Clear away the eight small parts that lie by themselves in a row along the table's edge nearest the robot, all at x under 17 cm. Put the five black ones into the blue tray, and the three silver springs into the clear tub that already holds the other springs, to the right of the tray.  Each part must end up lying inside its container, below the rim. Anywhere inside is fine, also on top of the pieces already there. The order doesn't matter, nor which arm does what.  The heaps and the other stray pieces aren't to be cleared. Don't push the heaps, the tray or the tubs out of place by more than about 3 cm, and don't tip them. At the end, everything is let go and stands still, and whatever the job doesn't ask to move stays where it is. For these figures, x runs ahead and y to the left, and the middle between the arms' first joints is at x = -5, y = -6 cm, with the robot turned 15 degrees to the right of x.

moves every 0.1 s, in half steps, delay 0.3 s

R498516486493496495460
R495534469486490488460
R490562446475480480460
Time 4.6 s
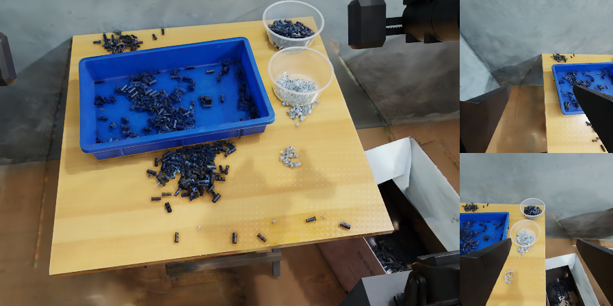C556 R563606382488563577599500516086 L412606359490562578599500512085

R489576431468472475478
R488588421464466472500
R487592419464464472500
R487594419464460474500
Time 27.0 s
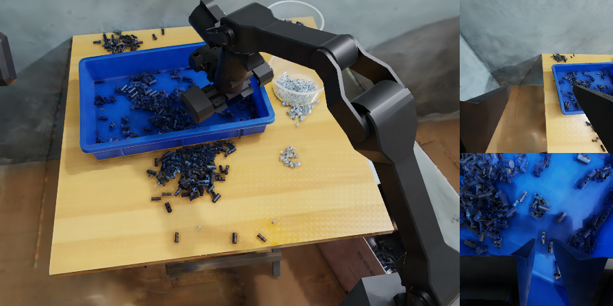C556 R500669394485597521579499562019 L412606359490562578599500512085

R535448406501430482500
R539472395499420480500
R544498389497414479500
R544508389497412481500
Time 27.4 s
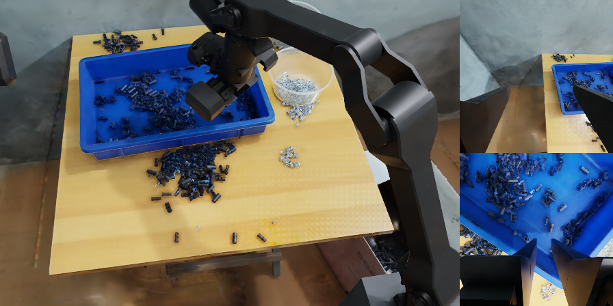C556 R503656385486597518562494578019 L412606359490562578599500512085

R544520389497412483500
R542526391498410486500
R541536395496410487500
R539542397496410487500
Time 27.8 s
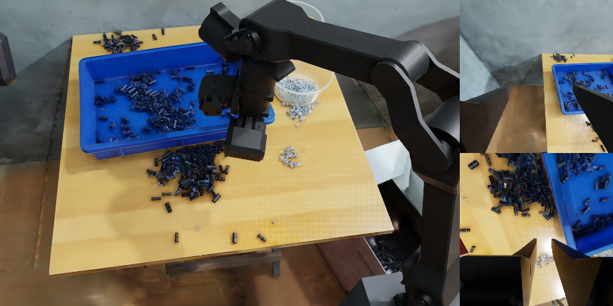C556 R512654363491599509506492599019 L412606359490562578599500512085

R534546412496424489500
R530550426495434491500
R522546453497456495500
R511542469498472498500
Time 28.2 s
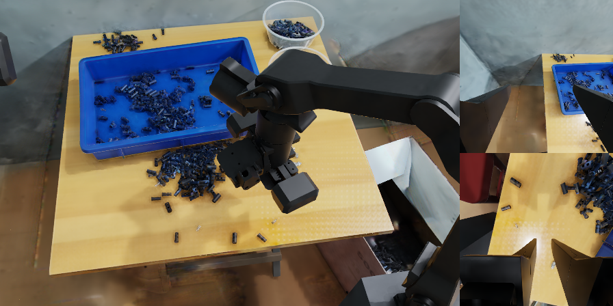C556 R520662340496600501441497581019 L412606359490562578599500512085

R504524488500490498500
R503508496
hold
hold
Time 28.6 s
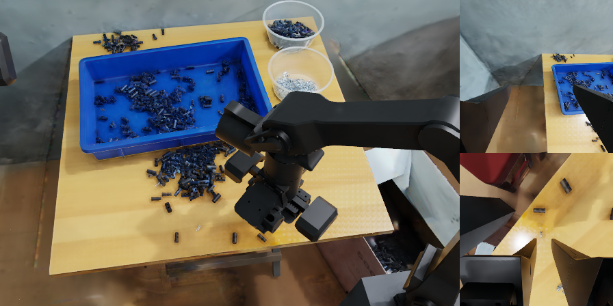C556 R522670333498600499425499566019 L412606359490562578599500512085

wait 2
R500512500
R502526498
R502530498
R502526500
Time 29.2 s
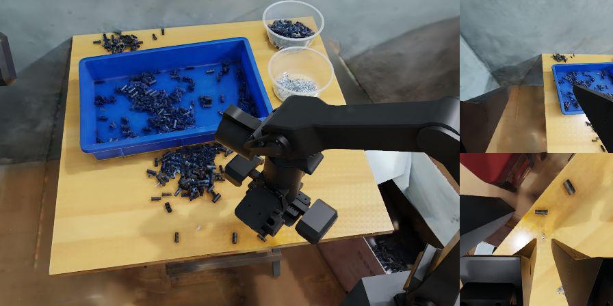C556 R523670333498600499425499566019 L412606359490562578599500512085

R500516500
R500512500
R500506500
hold
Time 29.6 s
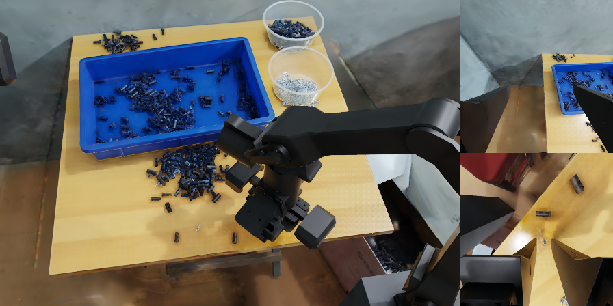C556 R523675333498600499425499566019 L412606359490562578599500512085

hold
hold
R500502500
R500504500
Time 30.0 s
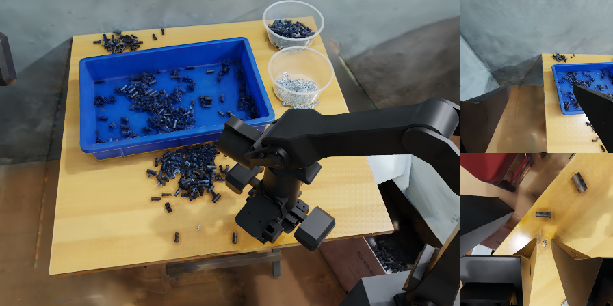C556 R523676333498600499425499566019 L412606359490562578599500512085

R500504500498500500481
R500502500498498500481
R500502500500500500492
hold
R500484502
R499468504
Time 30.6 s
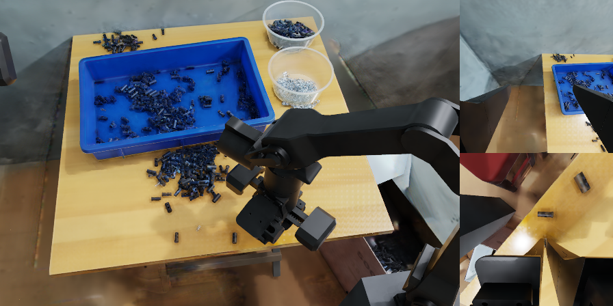C556 R524676333499600498424500566002 L412606359490562578599500512085

R502448512500514500498
R503436517500530500498
R502458512500524500498
R499484504500508500498
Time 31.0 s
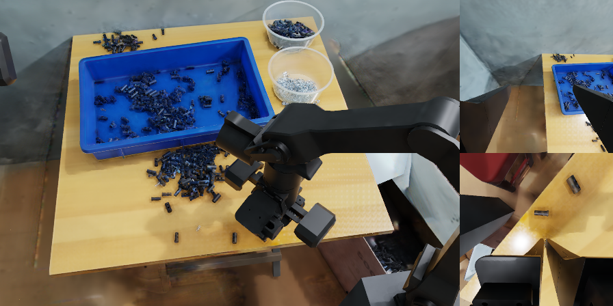C556 R523671334499600499426500567002 L412606359490562578599500512085

hold
hold
hold
hold
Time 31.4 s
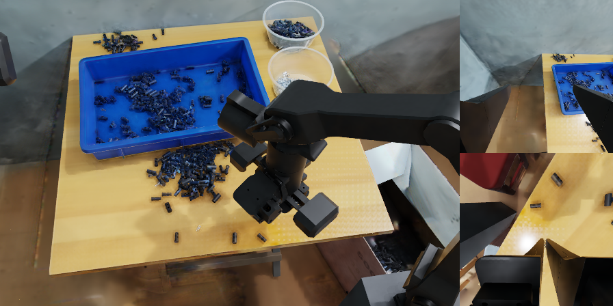C556 R524665336499600499434500575002 L412606359490562578599500512085

R506488527502520502498
R512474553503538505498
R520466590505564507498
R525464611507578509498
R529466626509584509498
R529470626507582509498
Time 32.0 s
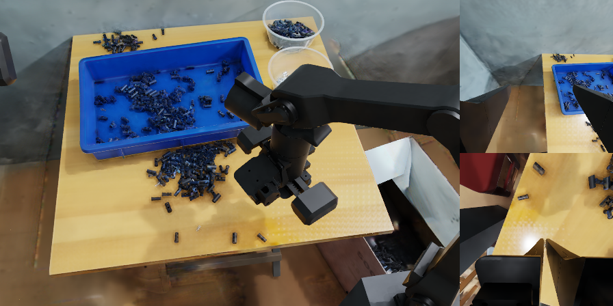C556 R525662343497600501448498585002 L412606359490562578599500512085

R528476628506578511498
R528480630508576511498
R530488630508572511498
R530492630508570511498
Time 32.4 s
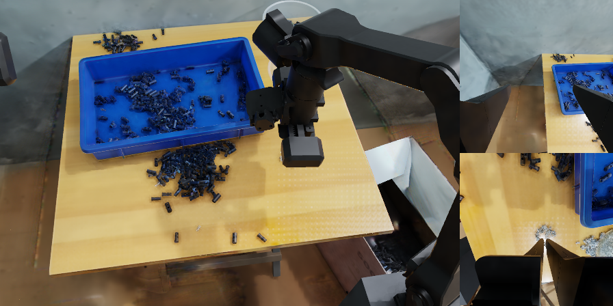C556 R532656370493599510510491599002 L412606359490562578599500512085

R530504628506568513498
R530512628508566513498
R523534609506554513498
R520552590506544511498
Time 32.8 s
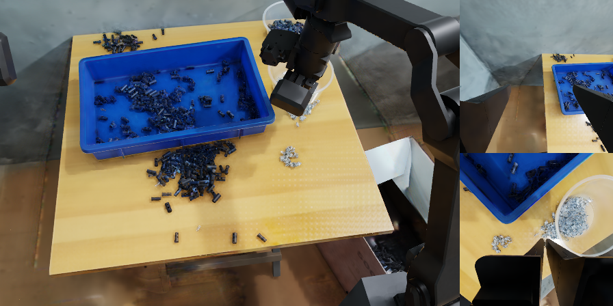C556 R537655393493598518551488585002 L412606359490562578599500512085

R512556553503526507498
R504552525502512502498
R501528508
R500512502
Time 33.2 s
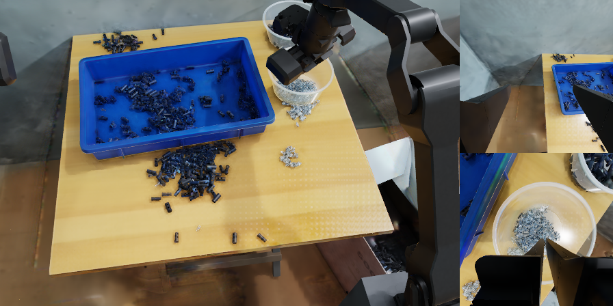C556 R543664414493597525580491559002 L412606359490562578599500513085

hold
hold
hold
R500494500500500500521
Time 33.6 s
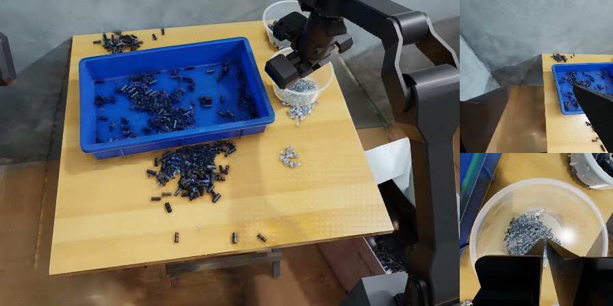C556 R542668415493597525580491559002 L412606359490562578599500512085

R500490500500500500521
R495462483498502500517
R490438464
R476436419493504503500
R468450384489506504500
R461478360486506502500
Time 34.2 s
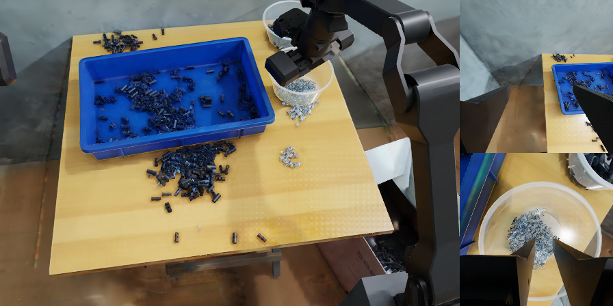C556 R541661411493597524581491558022 L412606359490562578599500512085

R460490358486506500500
R460506356486502498500
R462510356488500498500
R462520356488494498500
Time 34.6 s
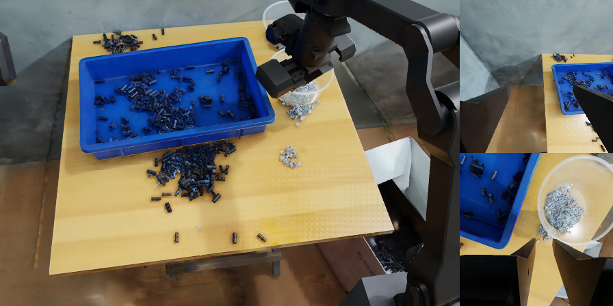C556 R535654390493598518583496556022 L412606359490562578599500512085

R461522360488492496500
R461532360489488494500
R461534360491484494500
R466544371491482493500
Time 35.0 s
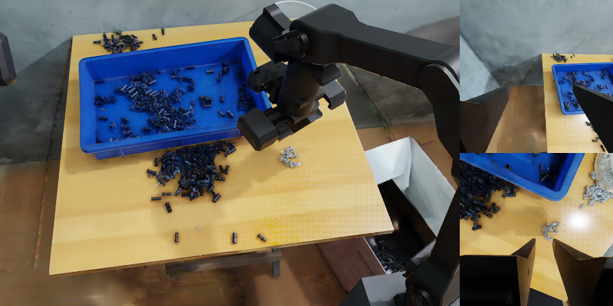C556 R526656358495600508581499558022 L412606359490562578599500512085

R468546382493480493500
R479548416495484495500
R486546445497490495500
R494528477
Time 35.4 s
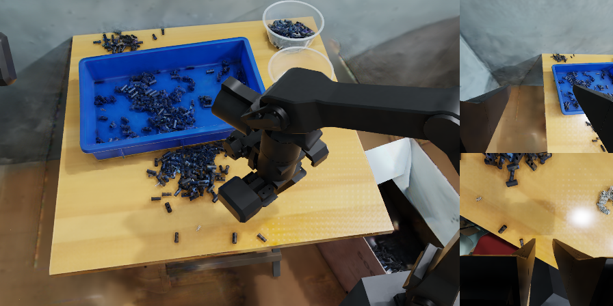C556 R519664332499600502574499568022 L412606359490562578599500512085

R497510491
hold
hold
hold
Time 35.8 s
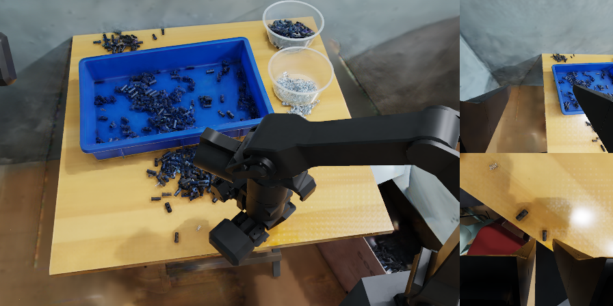C556 R517670325501600501571499571022 L412606359490562578599500512085

R502514500
R502526500
R502530500
R502526500
R502516500
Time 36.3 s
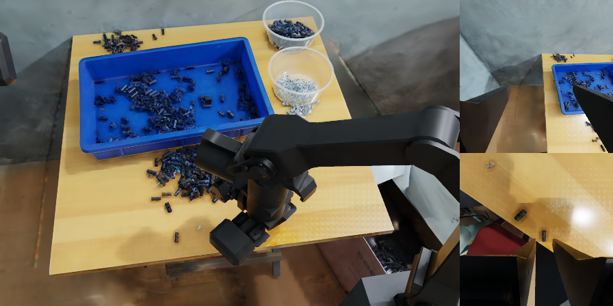C556 R517672325501600501571499571022 L412606359490562578599500512085

R500510500
R498504500500500502478
R500502500500500502478
R500484500500500500492
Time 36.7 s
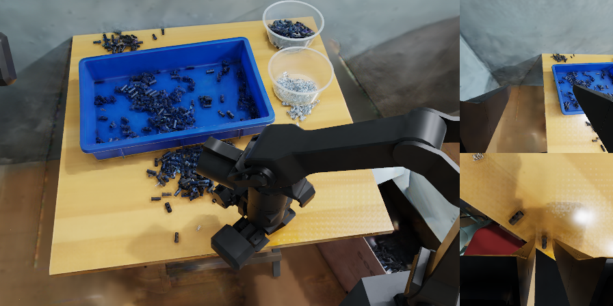C556 R518676325501600501571499571022 L412606359490562578599500512085

R500466502
R494446509
R492436515
R492458511
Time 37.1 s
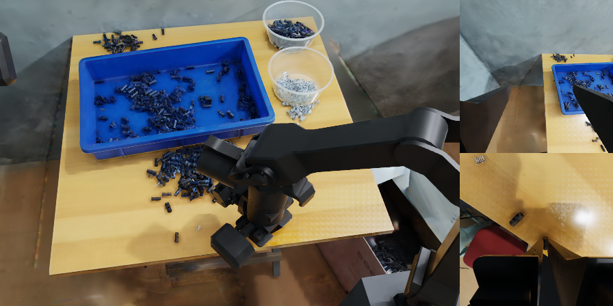C556 R517674325500600501571499571004 L412606359490562578599500512085

R497486504
hold
hold
hold
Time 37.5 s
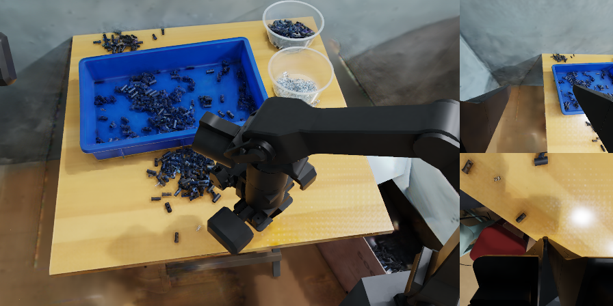C556 R516665327500600501571499571004 L412606359490562578599500512085

R492482525502506502497
R484466550503512505497
R470454588505520509497
R464452612507526509497
R460456625508526511497
R460462627509524509497
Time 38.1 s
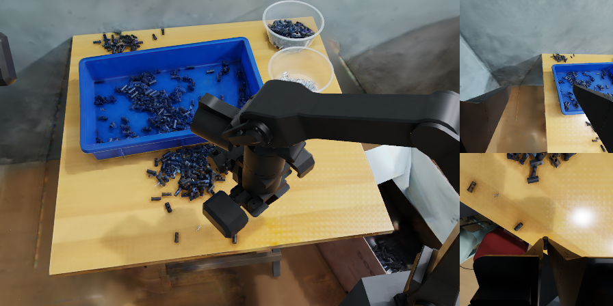C556 R513660336498600503576500565003 L412606359490562578599500512085

R459476629509520509497
R459484631511520510497
R459508629511516510500
R460526627511514510500
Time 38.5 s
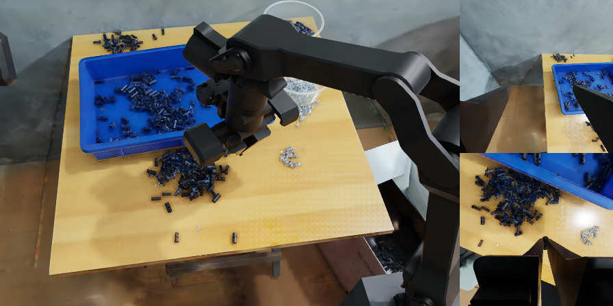C556 R506653359492599509585502553003 L412606359490562578599500512085

R468558598507510507500
R476578573505508505498
R486576538
R493560517
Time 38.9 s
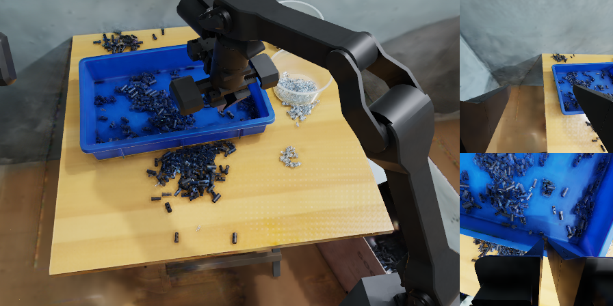C556 R498658386487598517590504542002 L412606359490562578599500512085

R499530504
R500510500
hold
hold
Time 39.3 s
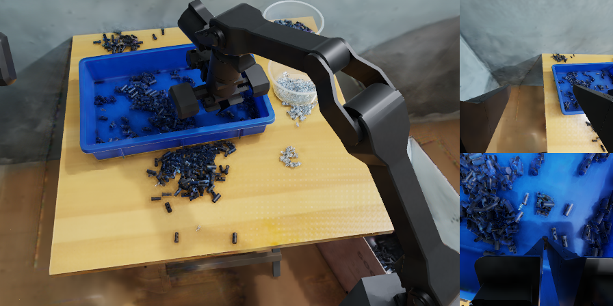C556 R496671391487597518591504541002 L412606359490562578599500512085

R498494500500500502521
R500490500500500502521
R501460492500504500517
R503432484498506500500
R507420442494516501500
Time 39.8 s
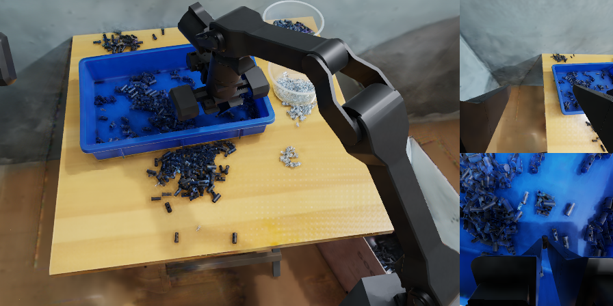C556 R496670391486597518591505541026 L412606359490562578599500512085

R513424405488524500500
R515454377484530497500
R519476365482532497500
R520504363485532496500
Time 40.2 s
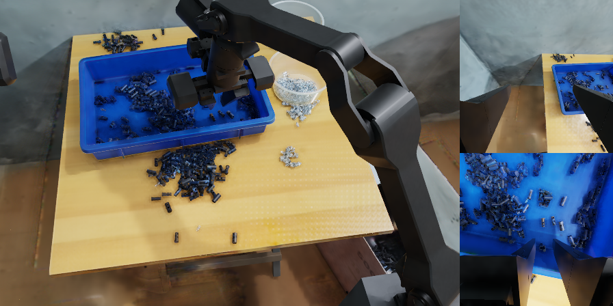C556 R497656381488598516595507532022 L412606359490562578599500512085

R520516363487530494500
R519532367487526492500
R519542367489524490500
R516552383491520491500
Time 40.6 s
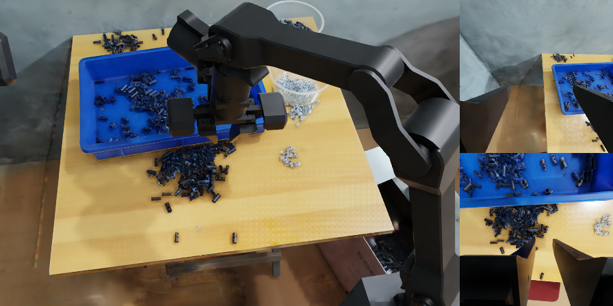C556 R501654353494600507599505510022 L412606359490562578599500513085

R514560397493514493500
R510558435497508495500
R506554462499506496500
R502530486
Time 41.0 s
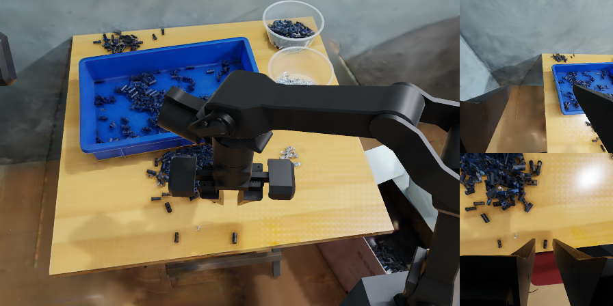C556 R504662332500600502600500497022 L412606359490562578599500513085

R501512496
hold
hold
hold
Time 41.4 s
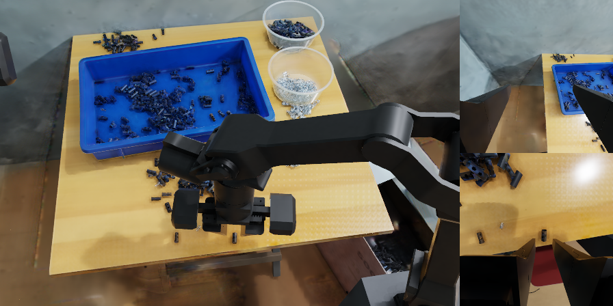C556 R505670324503600501600498494022 L412606359490562578599500512085

R500512500
R498526502
R500528500
R500524500
R500516500
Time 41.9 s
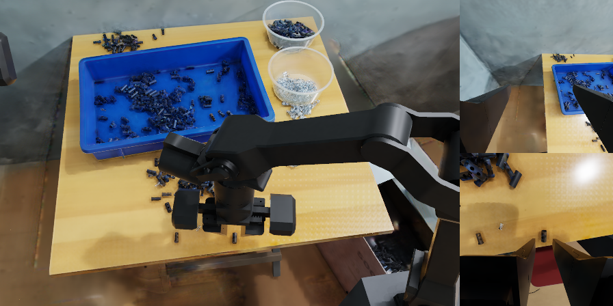C556 R505672324502600501600498494022 L412606359490562578599500512085

R502512500
R502504500500500500478
R502502500500500500478
R500484500500500500492
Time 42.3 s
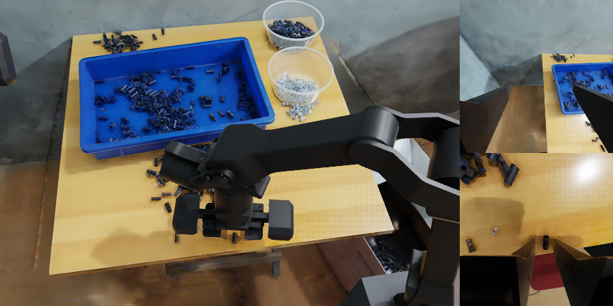C556 R505675324502600501600498494022 L412606359490562578599500512085

R500466502500500500495
R494446509500492502495
R494438515500484500495
R494460511500488500495
